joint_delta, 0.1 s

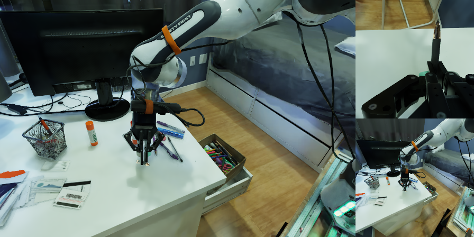R joints 1 45 29 -97 18 119 34, 483 374 87, -49 41 -77, 40 89 22, 9. Camera 111 608 579, 57 -56 -60, -67 -74 6

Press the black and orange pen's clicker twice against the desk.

R562489465519404549496491
